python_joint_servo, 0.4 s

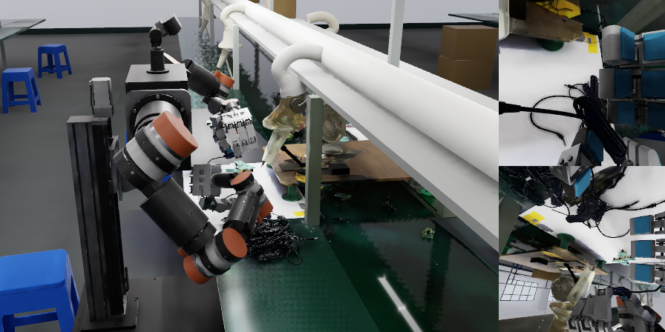R joints 131 -78 21 96 -77 54 -140, 208 -59 110, 83 44 -34, 36 -89 -27, 75, tips -100 -54 143, -121 -143 145, -96 -162 142, -68 -179 139. L joints -142 -55 -12 112 -135 -16 -89, 254 117 186, 19 -6 -98, 49 -86 15, 5, tips -99 72 132, -89 99 125, -52 94 101, -26 107 90. Camera 42 -1768 838, 13 93 -34, 99 -14 0
right.servo_j([2.280, -1.355, 0.363, 1.671, -1.343, 0.941, -2.445])
right.gripper.move(0.075)
right.move_thumb(-0.100, -0.054, 0.143)
right.move_index(-0.121, -0.143, 0.145)
right.move_middle(-0.096, -0.162, 0.142)
right.move_ring(-0.068, -0.179, 0.139)
left.servo_j([-2.478, -0.967, -0.201, 1.950, -2.352, -0.283, -1.559])
left.gripper.move(0.005)
left.move_thumb(-0.099, 0.072, 0.132)
left.move_index(-0.089, 0.099, 0.125)
left.move_middle(-0.052, 0.094, 0.101)
left.move_ring(-0.026, 0.107, 0.090)

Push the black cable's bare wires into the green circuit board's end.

right.servo_j([2.303, -1.364, 0.351, 1.668, -1.352, 0.980, -2.485])
right.gripper.move(0.078)
right.move_thumb(-0.100, -0.054, 0.142)
right.move_middle(-0.095, -0.162, 0.142)
right.move_ring(-0.068, -0.178, 0.139)
left.servo_j([-2.541, -1.016, -0.174, 1.931, -2.346, -0.247, -1.604])
left.gripper.move(0.004)
left.move_thumb(-0.100, 0.072, 0.132)
left.move_middle(-0.052, 0.093, 0.100)
